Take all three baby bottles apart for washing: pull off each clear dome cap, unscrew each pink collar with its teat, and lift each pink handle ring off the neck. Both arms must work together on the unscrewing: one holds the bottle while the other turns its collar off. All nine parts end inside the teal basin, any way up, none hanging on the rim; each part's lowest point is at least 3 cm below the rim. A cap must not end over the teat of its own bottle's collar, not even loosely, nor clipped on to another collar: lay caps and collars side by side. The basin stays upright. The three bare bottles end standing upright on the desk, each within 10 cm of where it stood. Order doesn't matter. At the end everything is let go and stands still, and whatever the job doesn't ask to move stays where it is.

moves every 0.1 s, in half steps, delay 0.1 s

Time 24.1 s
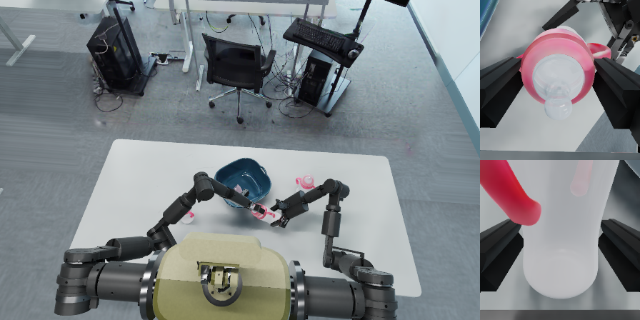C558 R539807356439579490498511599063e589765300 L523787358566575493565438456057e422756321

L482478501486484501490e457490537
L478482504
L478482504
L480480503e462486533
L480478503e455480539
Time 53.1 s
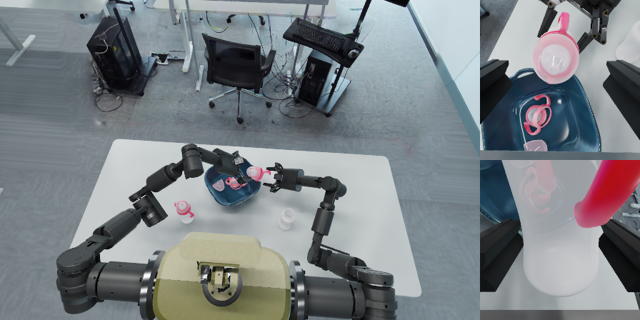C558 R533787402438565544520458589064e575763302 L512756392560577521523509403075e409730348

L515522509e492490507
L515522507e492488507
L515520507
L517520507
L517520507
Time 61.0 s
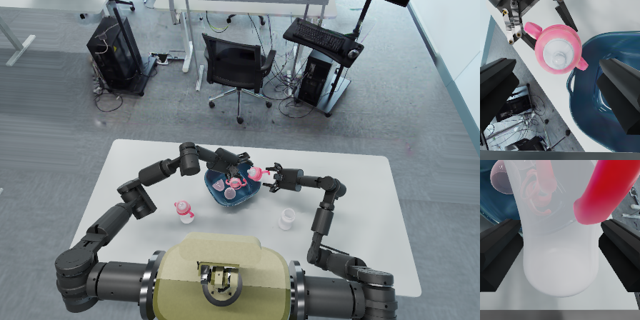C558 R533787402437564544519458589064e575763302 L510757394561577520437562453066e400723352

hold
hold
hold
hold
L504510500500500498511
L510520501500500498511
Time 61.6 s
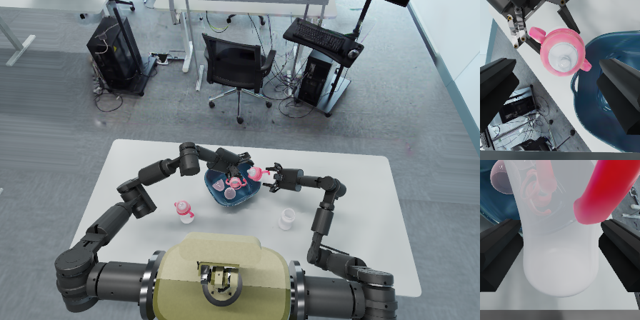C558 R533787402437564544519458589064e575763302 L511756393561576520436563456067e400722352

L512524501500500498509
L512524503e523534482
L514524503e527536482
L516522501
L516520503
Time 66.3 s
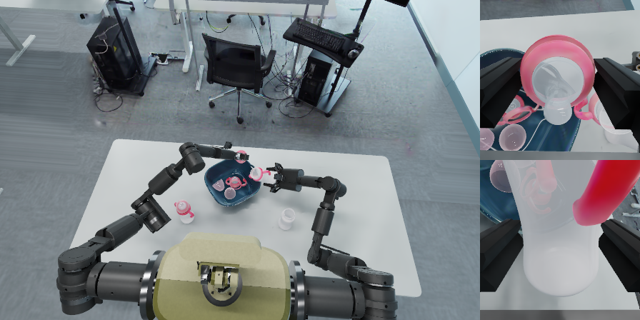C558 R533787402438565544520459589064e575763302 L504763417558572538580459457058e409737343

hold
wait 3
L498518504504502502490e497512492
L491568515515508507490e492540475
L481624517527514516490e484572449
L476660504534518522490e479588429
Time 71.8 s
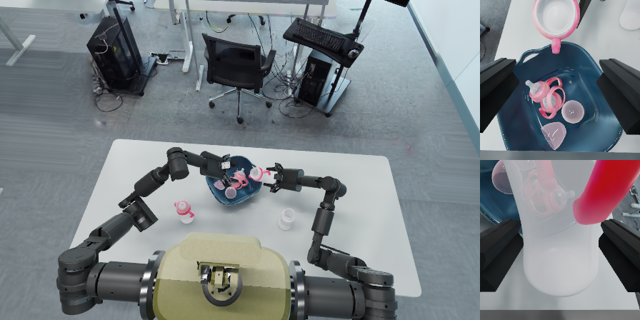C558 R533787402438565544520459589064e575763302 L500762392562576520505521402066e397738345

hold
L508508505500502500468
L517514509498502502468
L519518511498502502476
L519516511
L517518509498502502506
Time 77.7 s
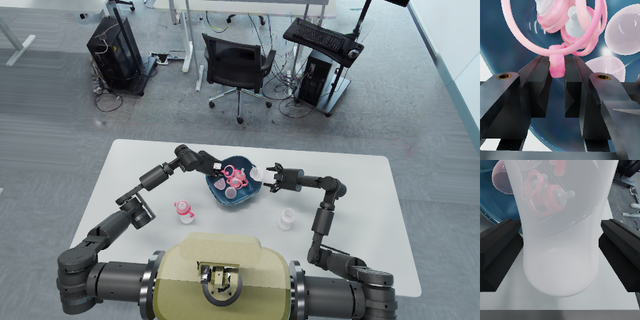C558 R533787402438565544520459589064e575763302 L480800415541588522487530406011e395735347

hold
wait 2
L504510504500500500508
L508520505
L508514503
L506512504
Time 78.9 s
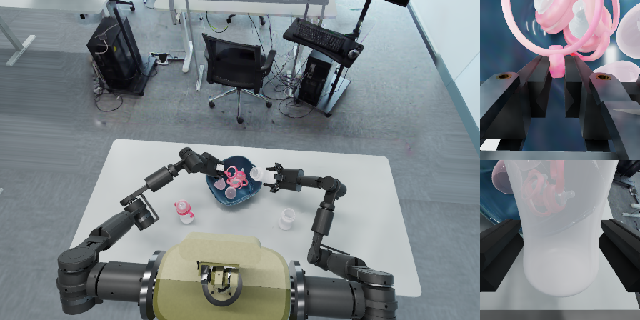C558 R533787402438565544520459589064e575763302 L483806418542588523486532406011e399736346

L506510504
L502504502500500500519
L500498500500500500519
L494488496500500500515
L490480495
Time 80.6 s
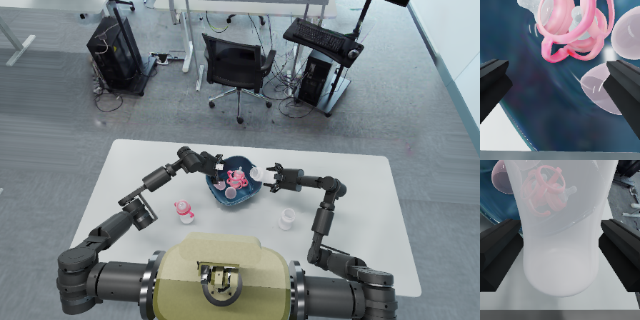C558 R533787402438565544520459589064e575763302 L482803417542588523486532406075e397736346

L497456460476496470500e475528482
L493440456475498462500e472530476
L489424461479500457500e472532474
L482420467483502459500e474530474
L476422476489502463500e480524477
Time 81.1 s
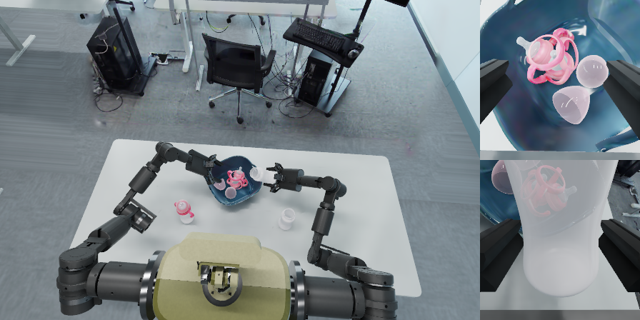C558 R533787402438565544520459589064e575763302 L481787406568573506494515401075e391743341

L477434484494500470500e484520479
L483460489497500482500e491512489
L494484494500500494500e496504496
hold
hold
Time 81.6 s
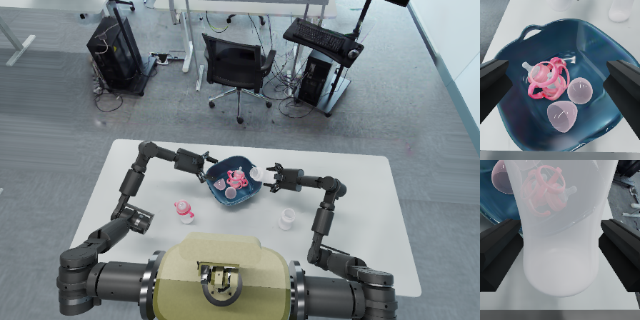C558 R533787402438565544520459589064e575763302 L477776403580559503495512401075e388747337

hold
hold
R504508500498502504490e502502498
R520528497491506517490e507508491
R546550493486512533490e515514485
R574564491483520547490e524520476
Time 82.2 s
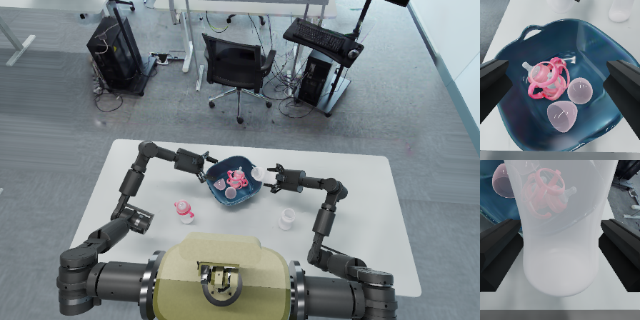C558 R536790402433560544526464589064e576764301 L477776403580559503496512401075e388747337

R600564493486530555490e530524470
R630558495492540557490e532524466
R652552493498548552490e531524464
R658542489501548544490e529520464
R637532486502542532490e526514472
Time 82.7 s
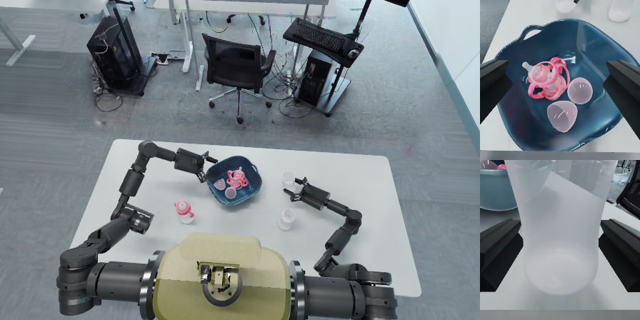C558 R567805400429529564564491576064e583769294 L477776403580559503496512401075e388747337

R589520487501528518490e515508481
R536508493500510506490e505504492
R506502498
hold
hold
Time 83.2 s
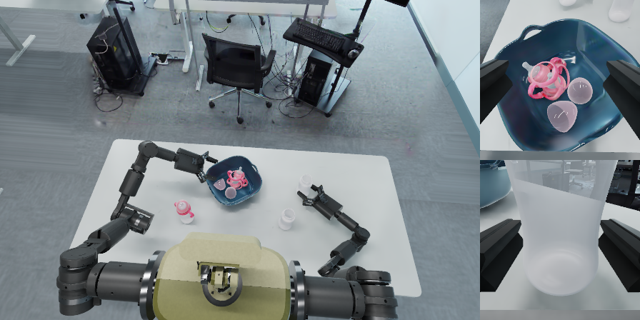C558 R583809398437521575577499564064e586771290 L477776403580559503496512401075e388747337

hold
R500508500500500500507
R500516500
R500518500
R500510502
R502506500
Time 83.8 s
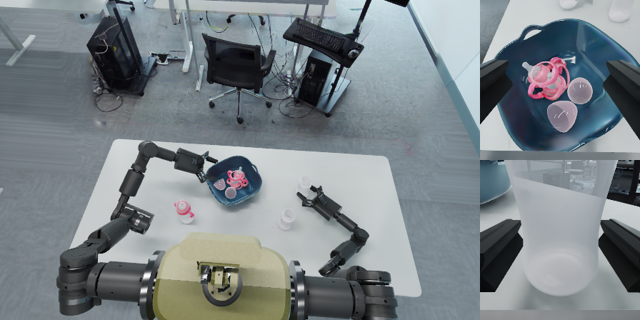C558 R583812398437521575576499565064e587771290 L477776403580559503496512401075e388747337

R500506500
R500506500
R500506500
R500504500500500500514
R500502500500500500514
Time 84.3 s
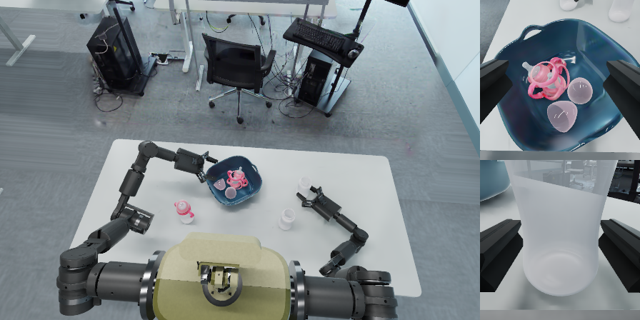C558 R583813398437521575576499565065e588771290 L477776403580559503496512401075e388747337

R502500500500500500512
R502498500500500500505
R506490494
R509482487
R513480485
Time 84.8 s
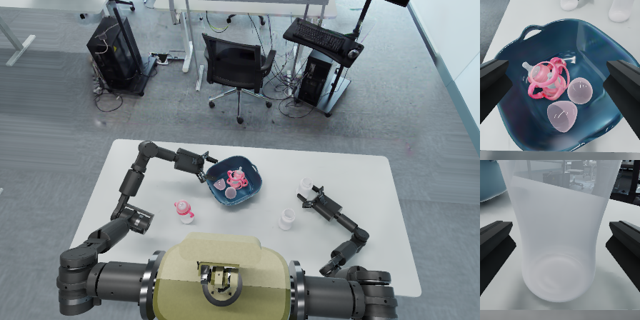C558 R584812398437521575576498565075e588771290 L477776403580559503496512401075e388747337

R513480485
R507488491
R502498496
hold
hold
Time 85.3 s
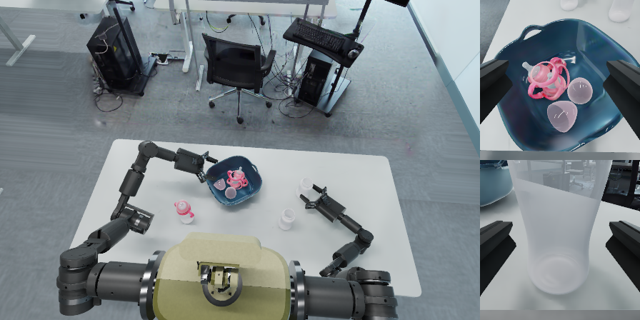C558 R586808395437521575576498565075e588772288 L477776403580559503496512401075e388747337

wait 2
R512486499500500502500e506500500
R537452491500500504500e522500498
R563414481500498506500e540500497
R572392469498496506500e554498498
R561392461498494502500e554498496
R543412461498492500500e548496497
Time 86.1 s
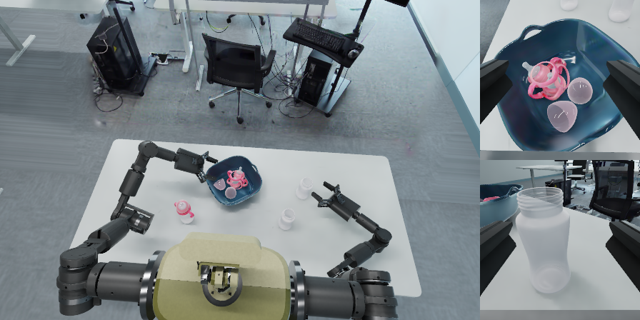C558 R597790390434518573575504566075e596772288 L477776403580559503496512401075e388747337

R524446472496494500500e532496498
R509478487e512498499
R502496498
hold
hold
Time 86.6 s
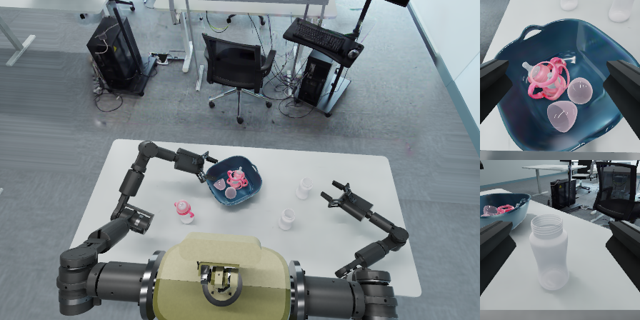C558 R602780385432520571573504568075e602771287 L477776403580559503496512401075e388747337

hold
L484508499498500500500e494502498
L441530494492498499500e479510487
L389552486486494497500e462522471
L347568471484492497500e447530456
L326570453484492495500e436532447
L321562437483492493500e434528441
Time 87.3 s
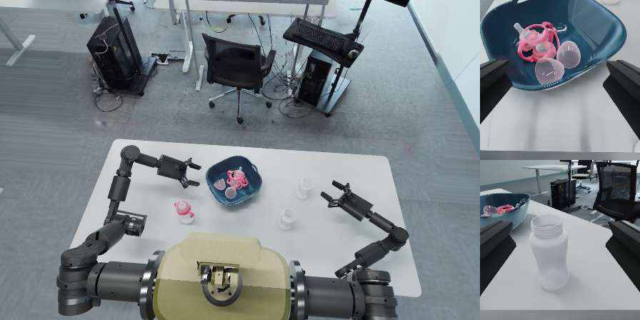C558 R602780385432520571573504568075e602771287 L451787399582558501499503400075e379751330

L330546428487492491500e439524440
L355530430491492491500e448518446
L389518442495494492500e459512457
L433508463498496496500e476506474
L475502486e491502489
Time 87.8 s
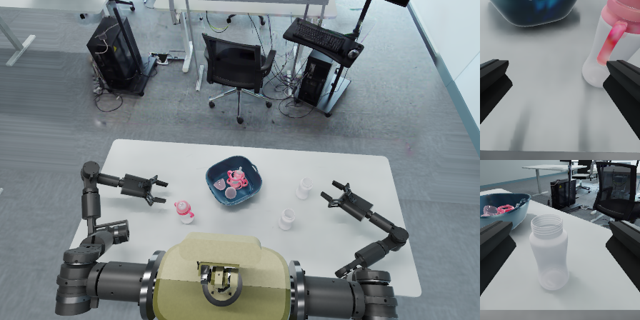C558 R602780385432520571573504568075e602771287 L414796382585552501505494400075e366756317

L496500496
hold
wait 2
L509510489502500494500e509510489
L531532458506498477500e533538457
L548556420509492463500e558562420
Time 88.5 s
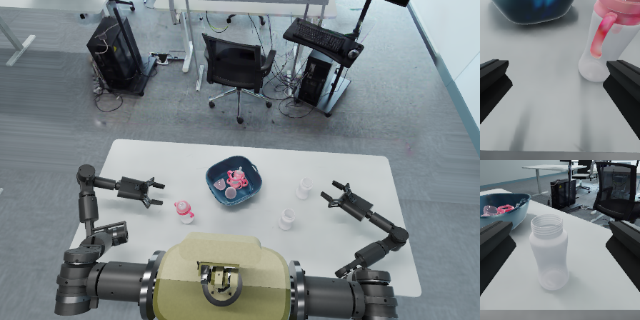C558 R602780385432520571573504568075e602771287 L414797379587548503506496400075e366759313

L551568398509486457500e571566397
L541562401507480463500e567552399
L525540432504484478500e547532426
L510516469501494492500e520512468
L502502496
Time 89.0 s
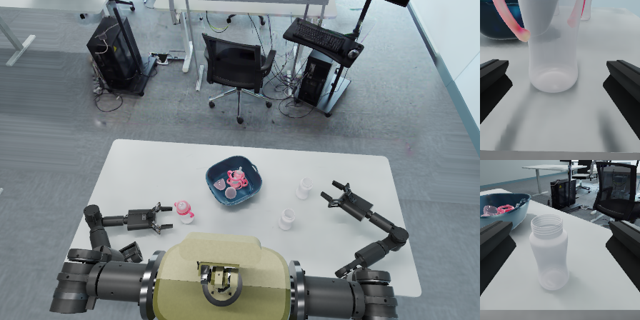C558 R602780385432520571573504568075e602771287 L424811359596521515516500401075e380771293

hold
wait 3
L508500505
L517502511
L519504511
L523502510
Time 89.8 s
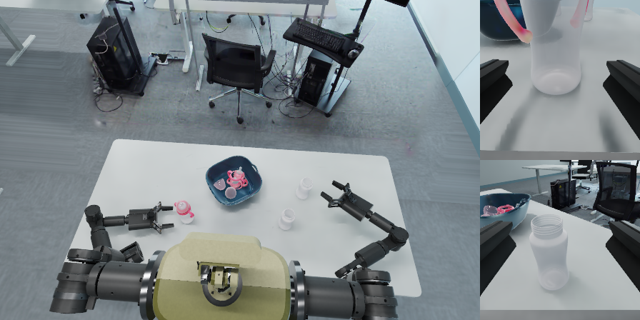C558 R602780385432520571573504568075e602771287 L425811360596521516517500401075e382771293

L523502510
L523504508
L525506506
L524506504
L524504504
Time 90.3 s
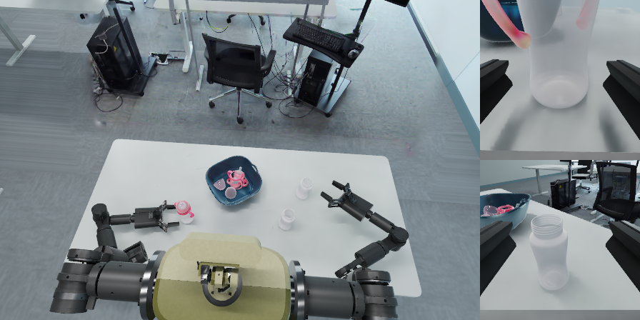C558 R602780385432520571573504568075e602771287 L432812362596521516517500401075e385771294

L522504504
L514504503
L512504501
L514504503
L516504503
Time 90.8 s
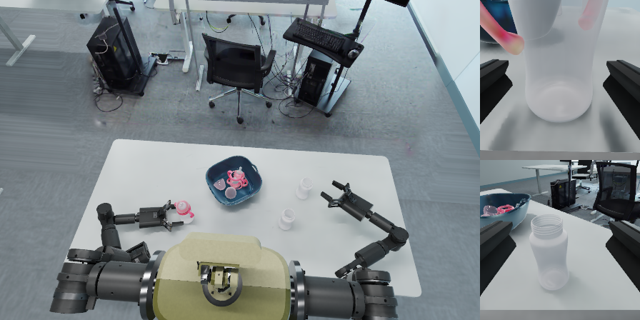C558 R602780385432520571573504568075e602771287 L436813363596521516517500401075e388772294

L514502501
L512502501
L506502502
L502500500500500500460
L500500500500500500460
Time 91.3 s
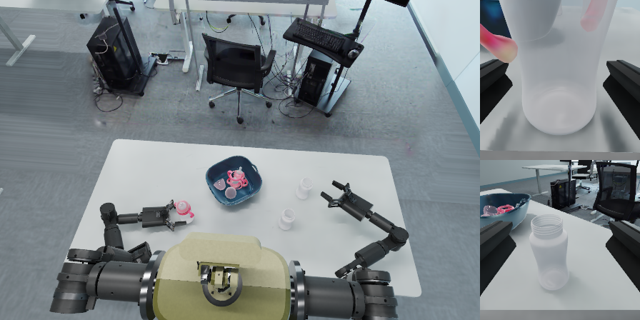C558 R602780385432520571573504568075e602771287 L439813364596521516517500401072e390772294

L500502500498500500460
L500500500500500500460
L500500500500500500460
L500500500500500500460
L500488500
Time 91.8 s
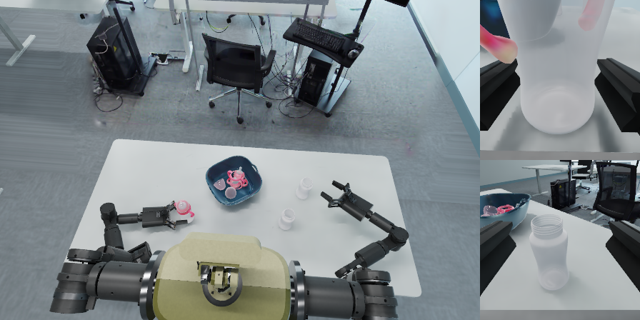C558 R602780385432520571573504568075e602771287 L439813364596521516517500401063e390772294

L500476500
L502472500
L502472500
L500484500
L500496500
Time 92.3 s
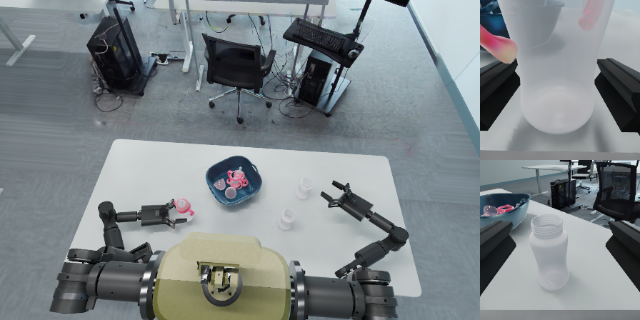C558 R602780385432520571573504568075e602771287 L439809364596522516516500401063e392772293

hold
hold
L508500497498504502490e502500504
L525506488493514513490e507496518
L543512481490528525490e512492533
L551514480489536537490e516488549
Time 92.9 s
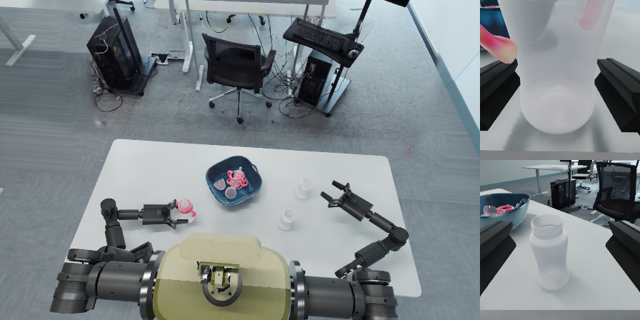C558 R602780385432520571573504568075e602771287 L441809362596526511512498401063e393772294

L541512489489536547490e520484557
L526506502496530552490e524480560
L511498517502522554490e524478558
L504490528505514548490e522478553
L498484532509508537490e519480543
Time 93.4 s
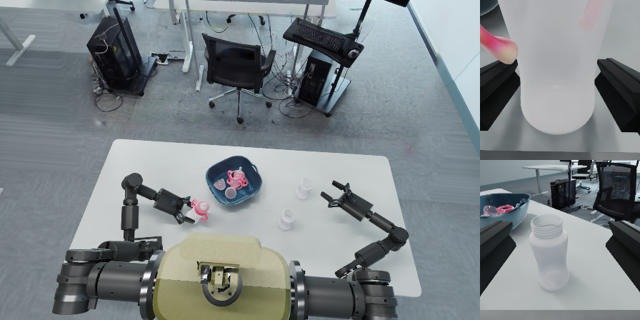C558 R602780385432520571573504568075e602771287 L450811362573566483487489401063e398767309

L498488522508504524490e512486525
L499494508503502508490e505494510
hold
hold
hold
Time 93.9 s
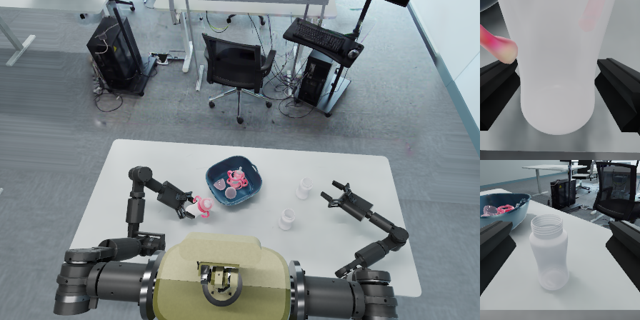C558 R602780385432520571573504568075e602771287 L449809366562577484486491401063e401765314

hold
R494498502e498500500
R477496510498496502500e494498506
R453492519494492506500e491496515
R428488529491488511500e486492523
R406482535489484511500e482490529
R384476536487480511500e479486536
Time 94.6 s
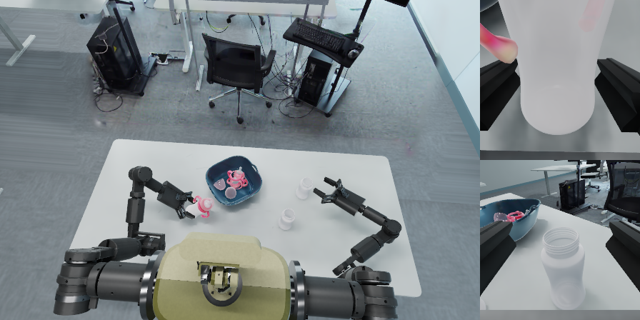C558 R590778390426519565568512573075e600770291 L449809366562577484486491401063e401765314

R366472536485476511500e477482540
R352468531483474509500e475480544
R341462524480472505500e471476546
R330460512480470501500e471472548
R328460501480470497500e469470546
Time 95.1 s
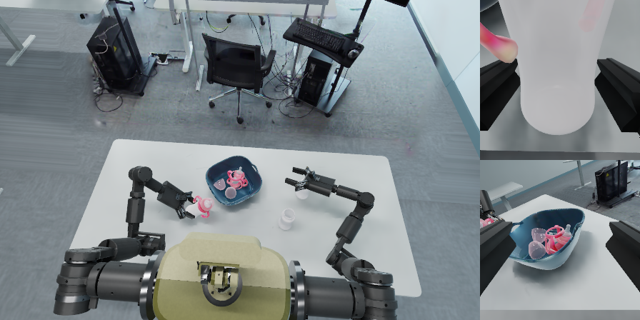C558 R557771397414521546550529581075e594765301 L449809366562577484486491401063e401765314

R327462487479472493500e469468546
R330466474481472487500e471464544
R339472462485472483500e473462544
R350480451486476479500e473460542
R364490444488480475500e475460538
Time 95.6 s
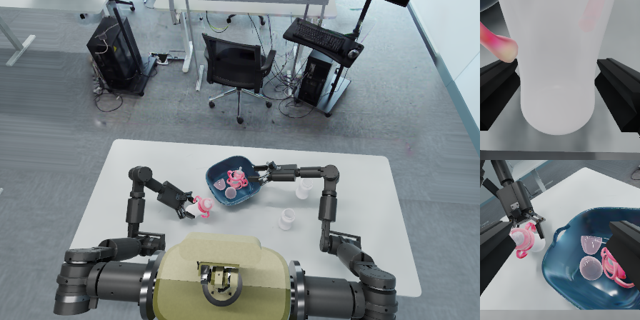C558 R508763391408537515531544585075e586756313 L449809366562577484486491401063e401765314

R381500440492482471500e479458538
R399508441494484470500e481456536
R414518444498488470500e482458531
R432524449502492470500e484462527
R448528454504494472500e486464525
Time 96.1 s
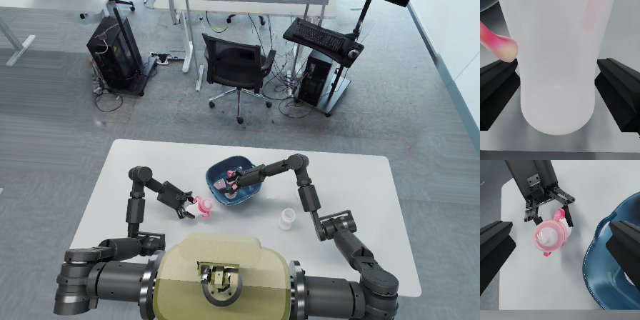C558 R481765376420560499531542585075e581745322 L449809366562577484486491401063e401765314

R461530461504496474500e490466523
R472528470504498476500e491468521
R482526479507498479500e491472517
R489522485507500485500e495480512
R493516490505500490500e499486508
